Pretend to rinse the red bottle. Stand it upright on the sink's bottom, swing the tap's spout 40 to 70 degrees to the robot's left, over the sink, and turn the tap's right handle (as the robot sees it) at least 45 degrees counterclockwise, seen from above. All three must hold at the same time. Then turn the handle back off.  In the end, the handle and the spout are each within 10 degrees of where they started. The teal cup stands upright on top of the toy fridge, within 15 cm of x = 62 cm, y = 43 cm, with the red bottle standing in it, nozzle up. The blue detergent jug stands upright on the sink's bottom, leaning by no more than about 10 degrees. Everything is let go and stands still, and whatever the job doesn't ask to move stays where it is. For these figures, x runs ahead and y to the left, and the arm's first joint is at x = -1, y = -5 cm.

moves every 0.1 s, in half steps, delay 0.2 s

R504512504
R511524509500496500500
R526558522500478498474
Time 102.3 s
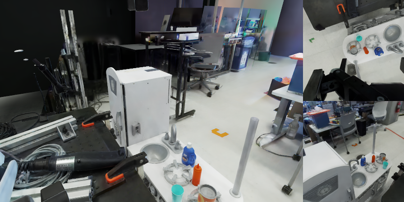C524 R492495344505599510475491596087e376409303

R539588532500460496474
R554624543501428494478
R565648548501404492488
R573662551503388490500
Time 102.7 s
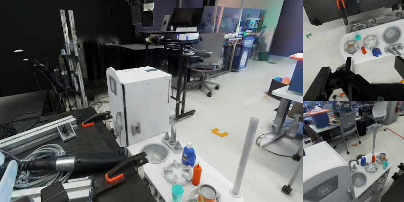C524 R495503348506599511463492593068e382408304

R575664553503384490500
R560620536503414494500
R562610534503418494500
R555572527503438494500
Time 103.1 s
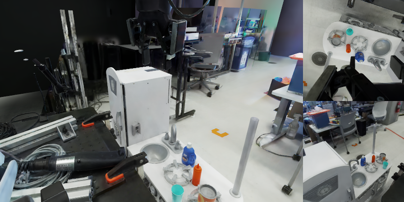C524 R503525355504599515421494561061e401405310

R561578532505430491500
R553566527503442494500
R559584532505430493500
R555574527505442493500
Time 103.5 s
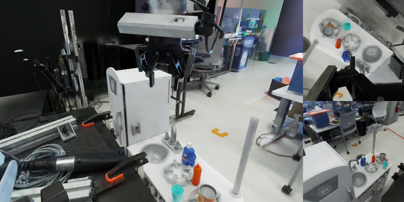C524 R508539360500598518405495530061e416406320

R564594534507426493500
R555578529505442493500
R564602540508426495500
R573626547510414495500
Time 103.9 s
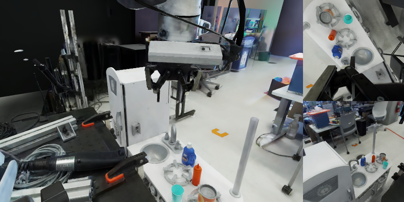C524 R513550363496598520400496497061e429411330

R584648554510426497500
R590668560508448501500
R592676563506472501500
R593678567506484501500
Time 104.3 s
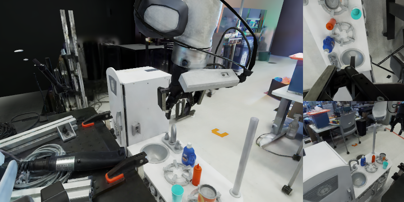C524 R521569370490598519409499458061e446423341

R595676569506492499500
R597674569506496497500
R599672569506500497500
R599674567506500497500
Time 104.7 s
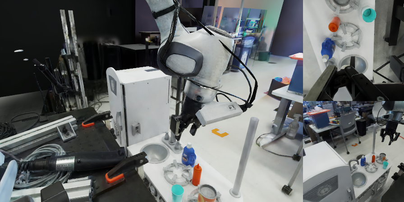C524 R530594378487597518412497452061e462444349

R594662563506502497500
R588650560506504497500
R571616547506504497500
R558584535506504499500
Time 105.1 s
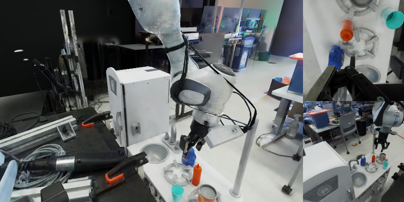C524 R539615385487597519413498451061e470464353

R542546524
R532518517
R525502512
R517496510
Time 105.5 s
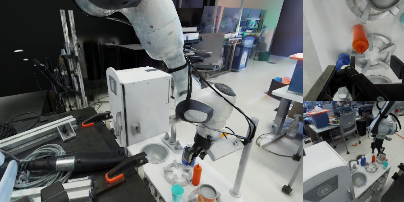C524 R545629389489597520412500452061e473481353

R513496509
R509498507
R506500503
R504502502
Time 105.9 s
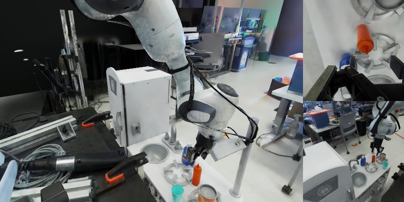C524 R547628390489597521412500452061e474482353

hold
hold
hold
hold
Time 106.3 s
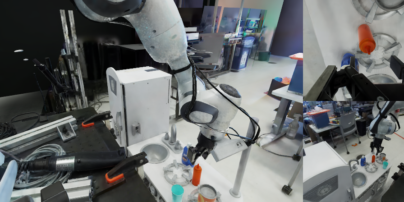C524 R548628390488597522412500453061e474483352

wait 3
R502512500
R504528500
R506554499
R506576499
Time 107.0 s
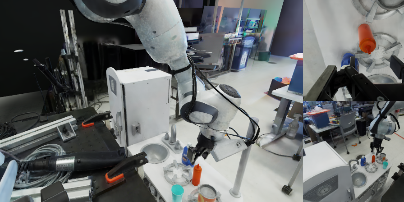C524 R547629390488597522412500453061e474484352

R506578499
R508574501
R510550503
R513526505
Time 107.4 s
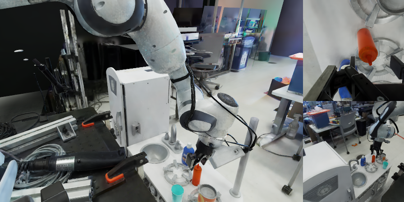C524 R547638390487597521412499452061e474492352

R513510505
R511500505
R506498503
R504500502
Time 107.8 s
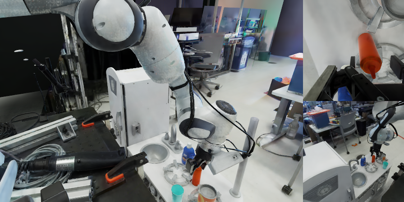C524 R547642390488597521412499453061e474498351

hold
hold
hold
hold
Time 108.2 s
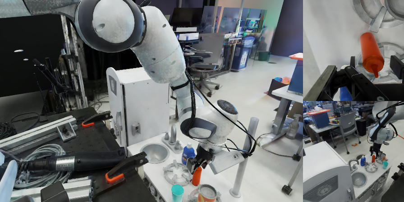C524 R548642390488597521412500453061e474498351

hold
hold
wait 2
R500498500498498500460
R500498500498498500460
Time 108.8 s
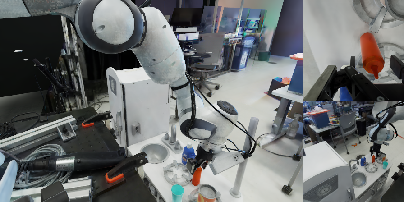C524 R548642390488597522412500453061e474499350

R500498500498500500460
R500500500498500500460
R498500498498500500462
R498500498498500500467
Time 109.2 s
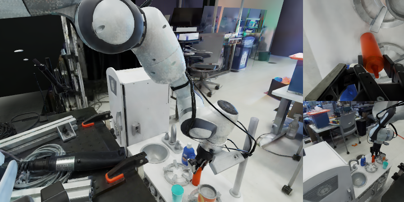C524 R548642390488597521412499452035e474499350

R498500498498500500467
R498500498498500500467
hold
hold
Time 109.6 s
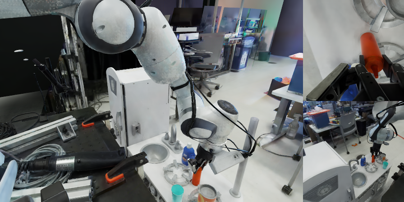C524 R548642390488597521412499452033e474499351

hold
hold
R500488498
R500474498
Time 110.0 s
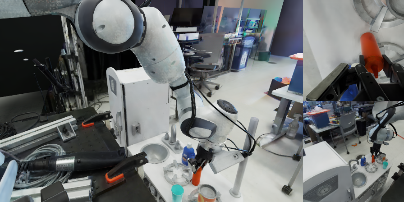C524 R548642391488597521412499452033e474498351

R485448511
R470422527
R436404562500498500490
R406394591500496500490
R378404614502494500490
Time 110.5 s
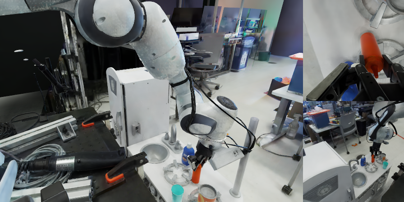C524 R547637393488597520412499452033e473492354

R363418622
R357440620500496498490
R358458616500496498490
R364484611502496498490
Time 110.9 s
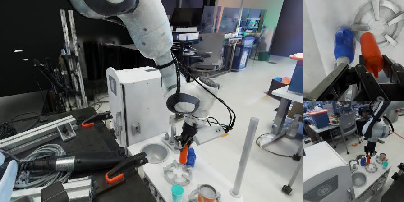C524 R531626413486597520414498449033e468480363

R372504609502496498490
R394538592502496498490
R415564578
R449600555504498496490
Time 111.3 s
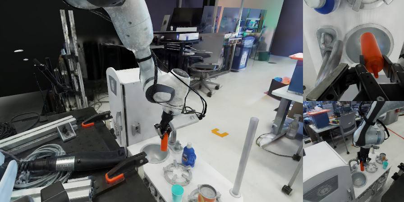C524 R512626429485597519416497446033e461477371

R476626539504498496490
R500628524506500495490
R514620519506502495490
R522602520507502493490
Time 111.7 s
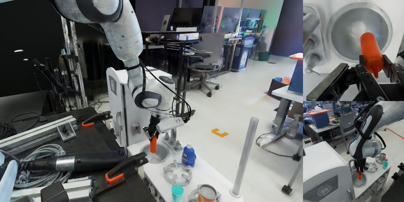C524 R501638436484597517417496444033e457486376

R522586524508502495490
R522562524508502495490
R518546524508504497490
R516526521508502497490
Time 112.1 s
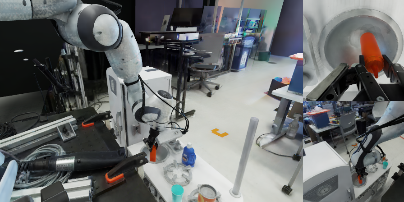C524 R501654436485598516417497444033e456501375

R512514517506502499490
R507510511
R503508508
R503506506
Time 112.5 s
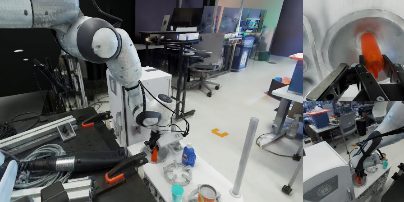C524 R502657438486597518417498444033e455507374

R503506506
R502506504
R502506502
R500506502
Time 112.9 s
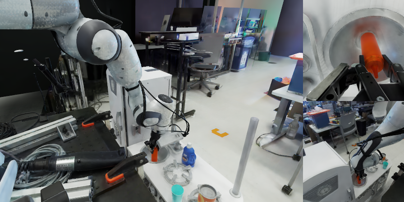C524 R503657438486597518417499444033e455508374

R500506502
R500506502
R500506502502500500525
R500506502502500500525
R500506502502502500525
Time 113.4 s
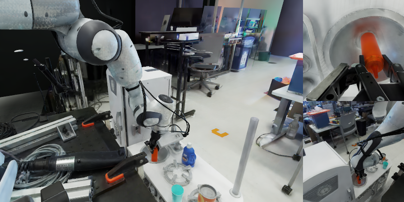C524 R503657438486597518417499444033e455508373

R502502504502502500517
R505498506504502500508
R505494508
R505494506
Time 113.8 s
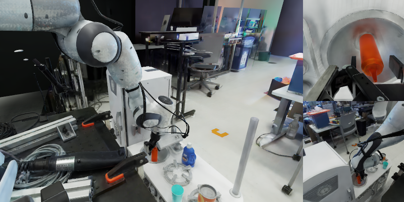C524 R502659438486597518417498445058e455509373

R502496504
hold
hold
hold
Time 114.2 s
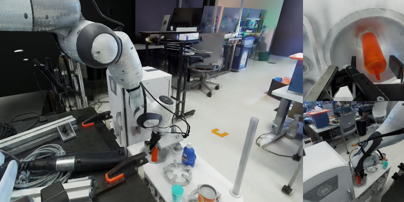C524 R503658439486597520416499446058e455509373

hold
R498488496
R498474496
R496448496
R493420495
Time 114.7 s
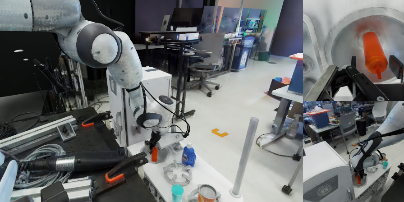C524 R504658439487597521416500446058e455508373

R493380493494508503488
R493348491490518505488
R503322488483536510491
R511308485477550514500
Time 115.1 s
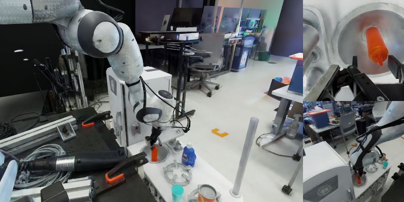C524 R505650441488597521416501447050e456501374

R535316485474558519500
R557328488474562521500
R582372494478560520500
R599414505480558518500
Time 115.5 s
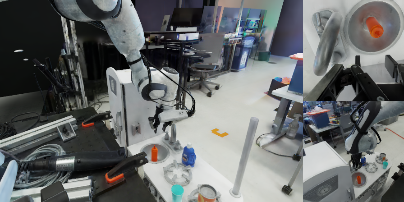C524 R511625444488598516406494465046e456482377

R589474510485546513500
R574520515489534511500
R546564514493520507500
R525588512494512505500
